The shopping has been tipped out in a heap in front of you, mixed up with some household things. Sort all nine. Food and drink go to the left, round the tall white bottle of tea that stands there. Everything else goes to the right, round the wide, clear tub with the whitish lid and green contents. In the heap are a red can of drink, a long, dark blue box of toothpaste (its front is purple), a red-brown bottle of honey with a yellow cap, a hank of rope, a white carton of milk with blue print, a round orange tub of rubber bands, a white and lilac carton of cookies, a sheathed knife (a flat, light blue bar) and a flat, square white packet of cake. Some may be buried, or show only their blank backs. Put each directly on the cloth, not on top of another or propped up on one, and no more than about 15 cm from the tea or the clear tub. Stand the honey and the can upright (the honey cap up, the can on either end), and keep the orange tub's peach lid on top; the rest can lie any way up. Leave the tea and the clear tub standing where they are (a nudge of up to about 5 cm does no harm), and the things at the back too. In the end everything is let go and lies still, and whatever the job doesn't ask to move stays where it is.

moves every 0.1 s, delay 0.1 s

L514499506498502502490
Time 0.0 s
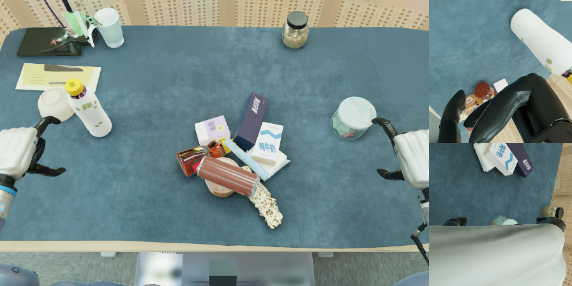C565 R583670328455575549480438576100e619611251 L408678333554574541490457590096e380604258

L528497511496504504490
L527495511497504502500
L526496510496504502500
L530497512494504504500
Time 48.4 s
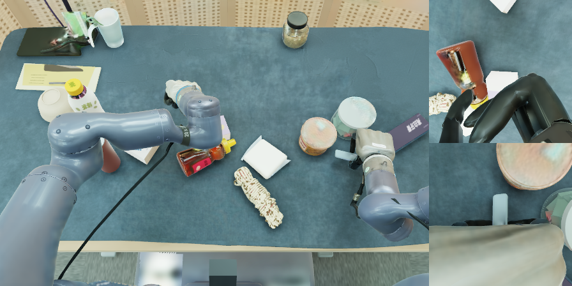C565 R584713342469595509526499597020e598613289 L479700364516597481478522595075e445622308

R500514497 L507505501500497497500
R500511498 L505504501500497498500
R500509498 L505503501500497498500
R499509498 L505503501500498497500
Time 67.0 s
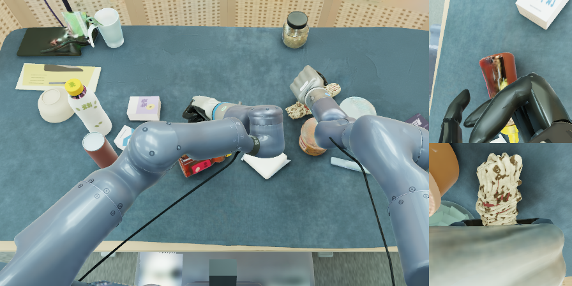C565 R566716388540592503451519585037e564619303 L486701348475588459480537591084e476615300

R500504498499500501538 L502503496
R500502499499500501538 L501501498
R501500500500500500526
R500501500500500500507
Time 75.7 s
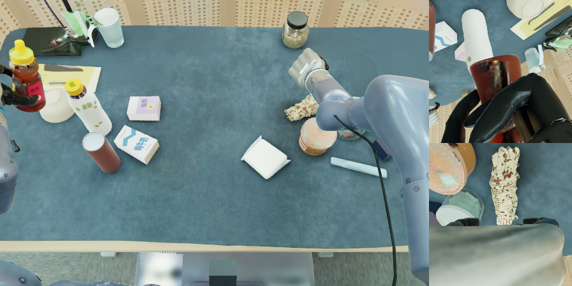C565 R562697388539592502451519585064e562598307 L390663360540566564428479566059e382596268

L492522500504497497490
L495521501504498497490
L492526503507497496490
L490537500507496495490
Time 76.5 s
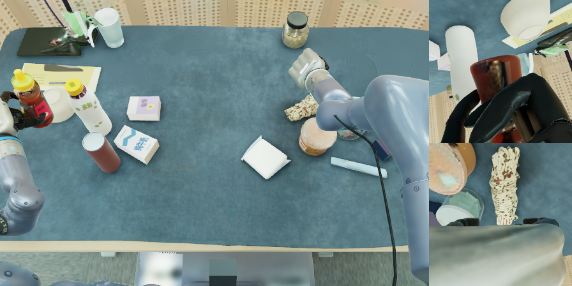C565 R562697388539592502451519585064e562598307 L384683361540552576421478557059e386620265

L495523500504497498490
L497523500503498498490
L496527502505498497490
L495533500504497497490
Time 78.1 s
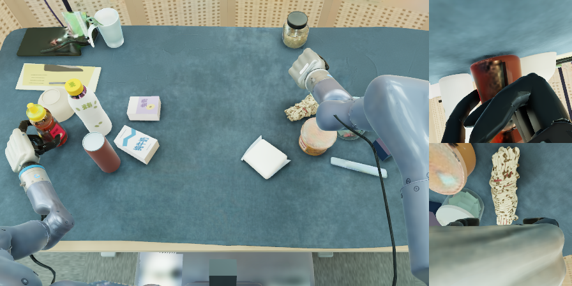C565 R562697388539592502451519585064e562598307 L380712362539539583416479549058e406645269

L501501500500499499538
L501501500500500499526
L501502499500500499506
L501503499
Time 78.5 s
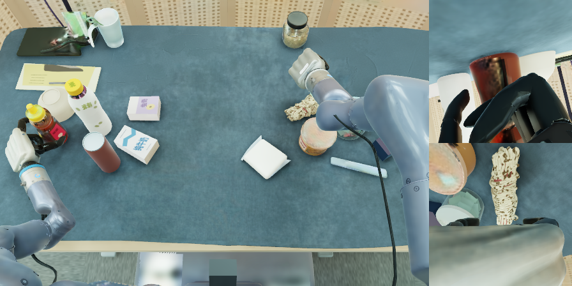C565 R562697388539592502451519585064e562598307 L379712362538539584415478549086e407646269

L501502499
hold
hold
hold
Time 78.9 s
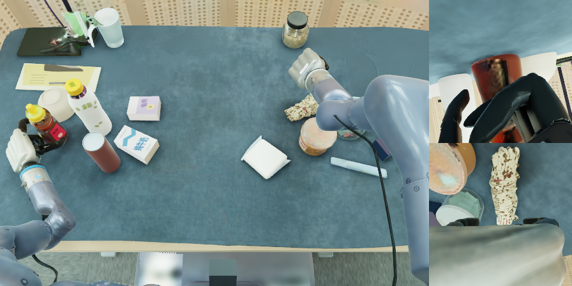C565 R562697388539592502451519585064e562598307 L380712362539539584415479549086e405644267

L493491485
L487480469
L489470461500502502500
L499466461499506504500
L515465465498509505507
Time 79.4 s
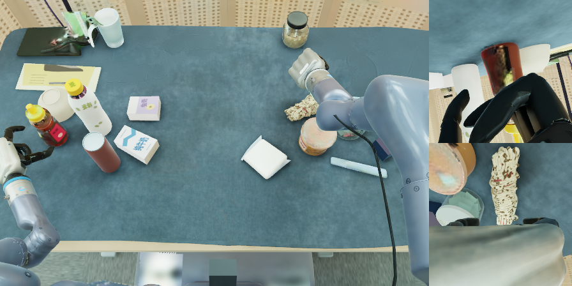C565 R562697388539592502451519585064e562598307 L378702348542541581418478553086e394636258

L524464468498510506507
L532466473498511505505
L534468474498511506500
L534476481498511505500
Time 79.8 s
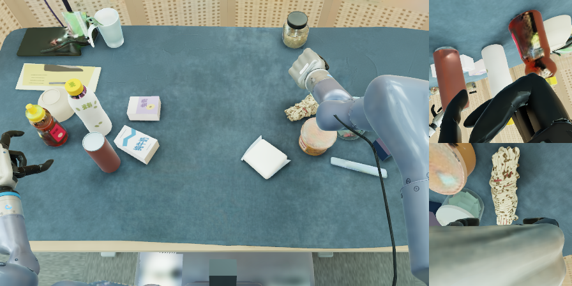C565 R562697388539592502451519585064e562598307 L390689335550548572430473566090e385624249

L531483488498509504500
L530486491498509505500
L518491494499505503500
L519494497499505502500
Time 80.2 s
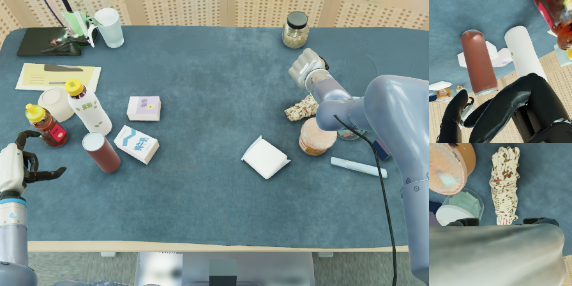C565 R562697388539592502451519585064e562598307 L401683331555553565440471574090e383619247

L529495498498508504500
L536493499498510505500
L521495499499506502500
L521498501499506502500
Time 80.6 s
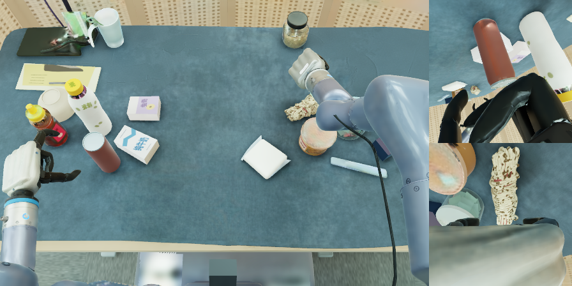C565 R562697388539592502451519585064e562598307 L411682330558557558450470581090e382618248

L529500502498509505500
L538498503498511504500
L523499502499506502500
L523499502499506502500
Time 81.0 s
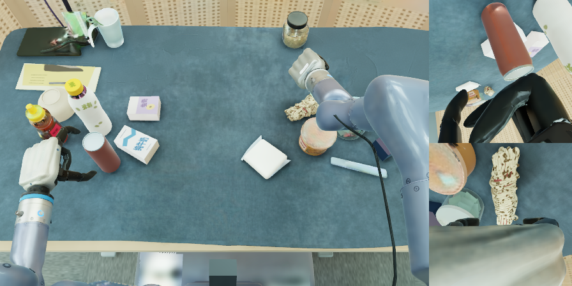C565 R562697388539592502451519585064e562598307 L422681330560563550461469587090e383618252

L530501502498509505500
L538499503497511504500
L523499502498507502500
L523499502499507502500
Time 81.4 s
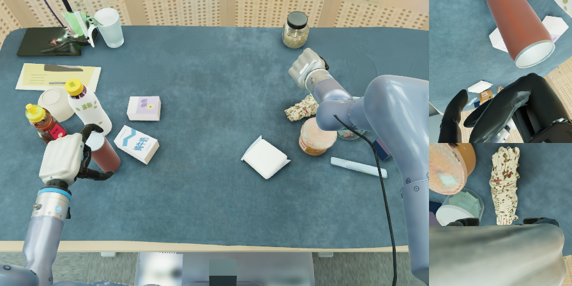C565 R562697388539592502451519585064e562598307 L435681331562568540475469592090e383619257

L530501502498509505500
L538500503497511504500
L537499503497511504500
L537499503498511505500
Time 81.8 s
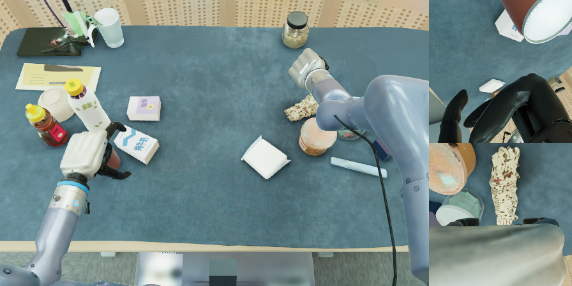C565 R562697388539592502451519585064e562598307 L448682331561574528491471595090e385620264

L538499503498511505500
L538499503497511504500
L538498503497510504500
L537498503497510505500
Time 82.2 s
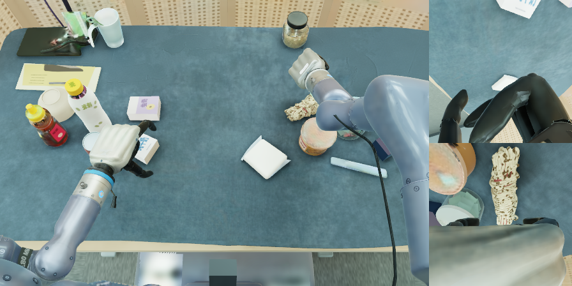C565 R562697388539592502451519585064e562598307 L462682332557581516509474596090e389621273

L524498502498506501500
L523499502499507501500
L530501503498509505500
L538498503498511505500
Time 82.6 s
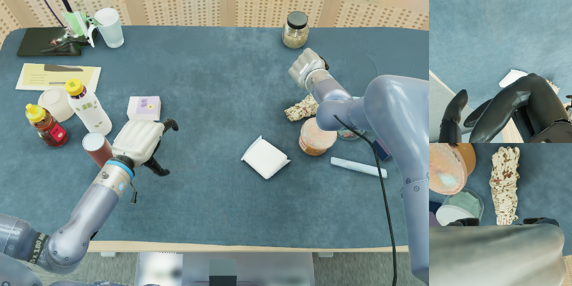C565 R562697388539592502451519585064e562598307 L472682332554583509519477596090e393621280

L524498501499506502500
L523501503498506502500
L530504506497508504500
L537501508498511505500
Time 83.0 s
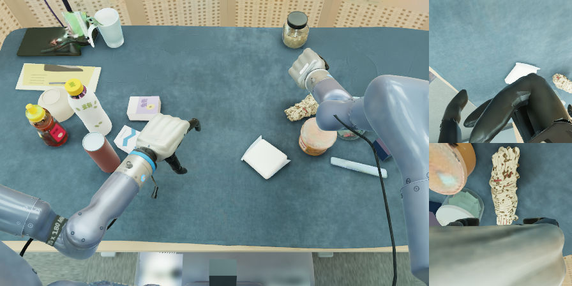C565 R562697388539592502451519585064e562598307 L483682333550587500531482593090e400620290

L522501504499506503500
L520504507499505502500
L526510512498508504500
L533510514498510505500
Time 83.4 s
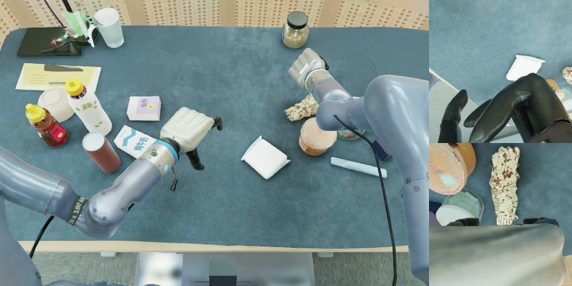C565 R562697388539592502451519585064e562598307 L496685336544589492544486589090e409617299

L520506508499506503500
L517508511499505502500
L520515517498507504500
L525516520498509504500
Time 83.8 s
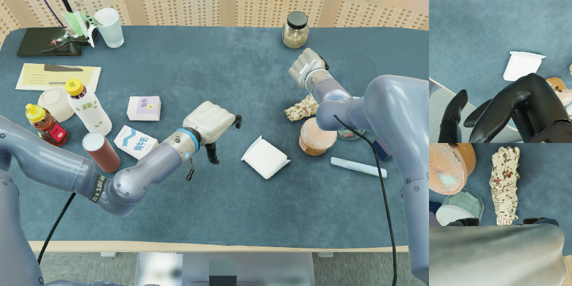C565 R562697388539592502451519585064e562598307 L505689342538592486553491584090e417615305

L516509511499505502500
L514511512499504502500
L518518516499506503500
L519519518499507504500
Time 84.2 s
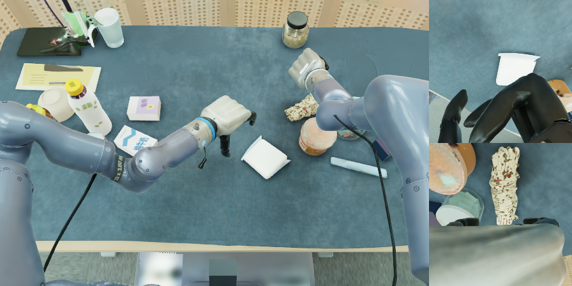C565 R562697388539592502451519585064e562598307 L511694347533593482559494580090e424614308

L514513511499505503500
L510512507499503502500
L508515504499503501500
L508514503499503501500
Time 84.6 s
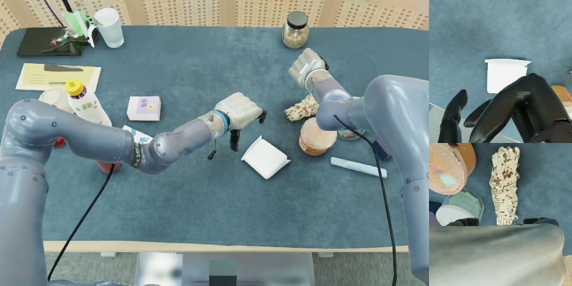C565 R562697388539592502451519585064e562598307 L517701351528594479565497576090e432615309

L507511503499502501500
L506508503499502501500
L505507502
L504506502500501501500
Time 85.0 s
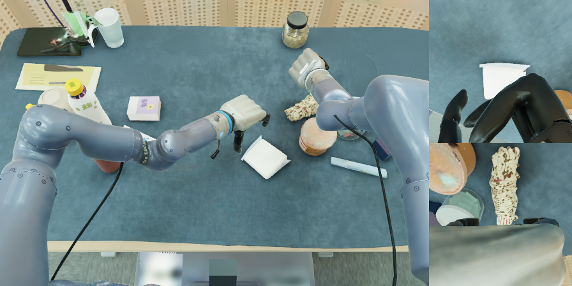C565 R562697388539592502451519585064e562598307 L519705353526594477567500574090e435618309

L504506501
L504506501500502501500
L504505501
L503502501
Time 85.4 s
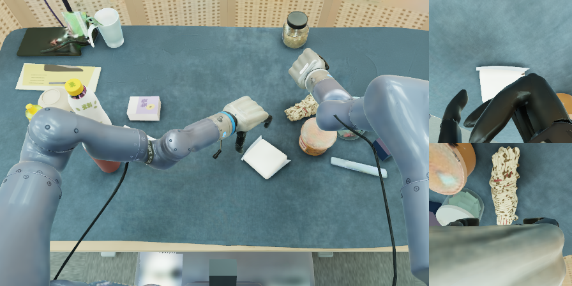C565 R562697388539592502451519585064e562598307 L520707353525594476568500573090e437619309

hold
hold
hold
L503513498
L506526495
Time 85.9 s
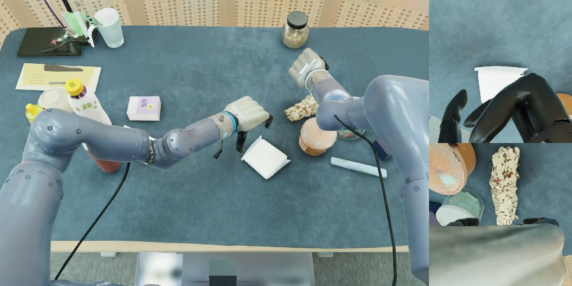C565 R562697388539592502451519585064e562598307 L521709354525594477569500573090e438622307

L506528492
L505523494
L503516497
L502512497
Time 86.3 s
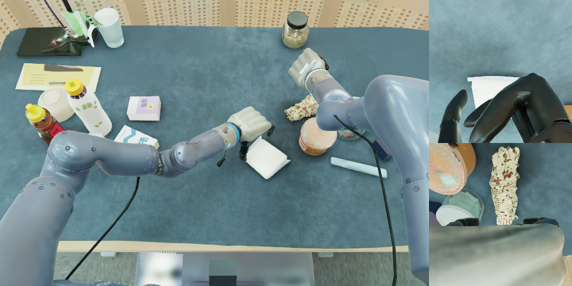C565 R562697388539592502451519585064e562598307 L523718351525594477569500573090e441630303

L501509498
L501508498
L501506499
L500504499
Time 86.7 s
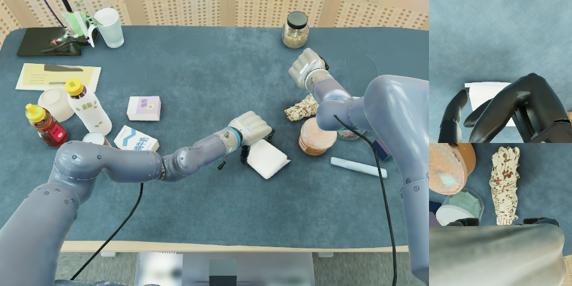C565 R562697388539592502451519585065e562598307 L523721351525594477569500573090e442633302

L499502499499500500460
L500501500499500500460
L500500501500500500460
L499500500500500500460
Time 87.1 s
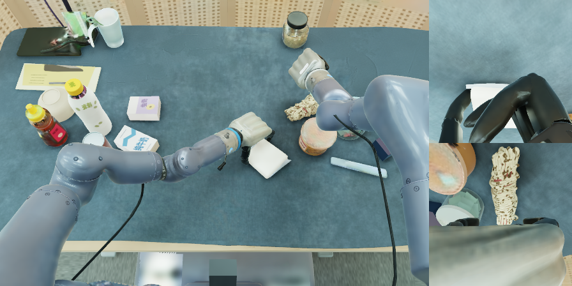C565 R562697388539592502451519585065e562598307 L524722350525594476569501572081e442634301

L499500500500500500460
L500490500
L499481500
L500470502
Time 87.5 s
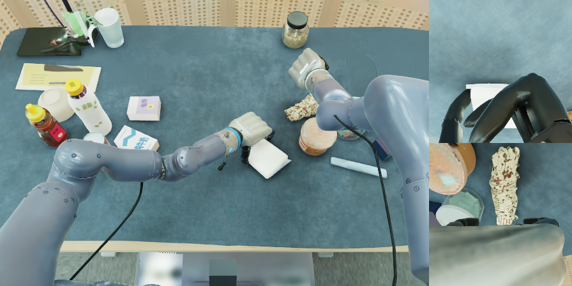C565 R562697388539592502451519585065e562598307 L524718350525594475569501572081e441630304

L499464502
L499477503
L499493503
Le502496502
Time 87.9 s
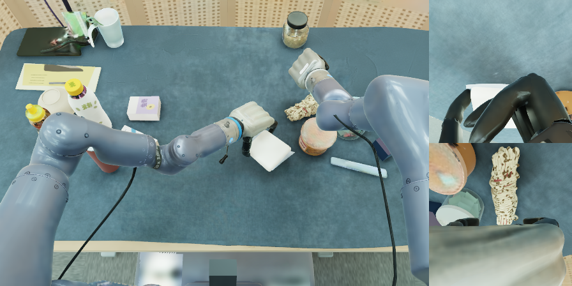C565 R562697388539592502451519585065e562598307 L523709350525594476569501573080e440621308

hold
L499499502
hold
hold
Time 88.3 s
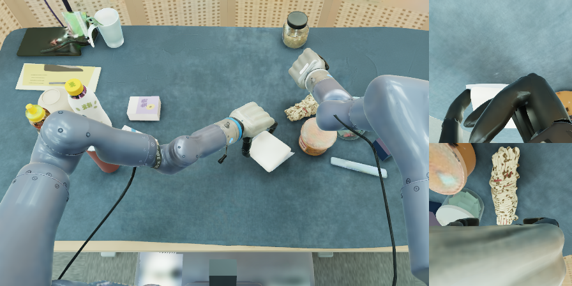C565 R562697388539592502451519585065e562598307 L523709350524594476569501572080e440621308

hold
hold
L487493498500497500490
L474486496500493500490
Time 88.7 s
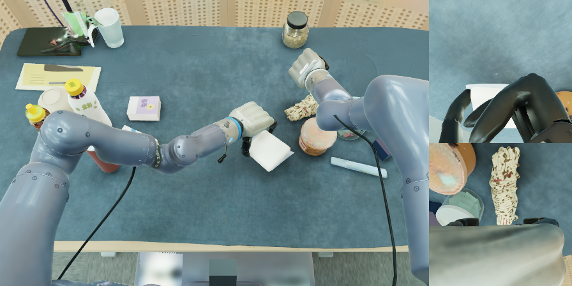C565 R562697388539592502451519585065e562598307 L522708350525594476568501573080e438619309

L472487498500493500490
L472487498500492500490
L469486496500490500490
L467484496500490500490
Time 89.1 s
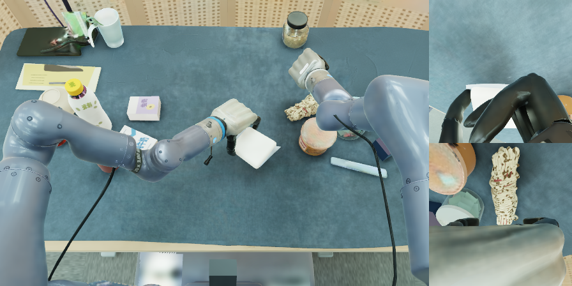C565 R562697388539592502451519585065e562598307 L510702349528594480558500581080e430614309

L480491498500494500490
L480491498500493500490
L473487495500490500490
L467484497500488500490
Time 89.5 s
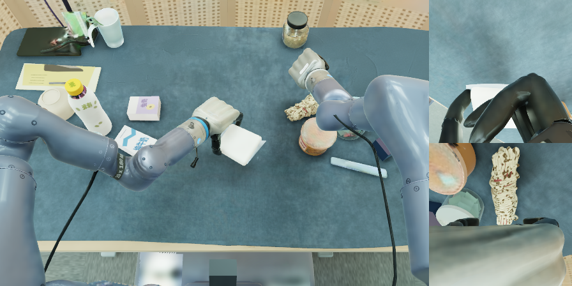C565 R562697388539592502451519585065e562598307 L500697348530594483548500588080e424611308

L480490498500493500490
L481490498500493500490
L474486495500489500490
L468484497500487500490
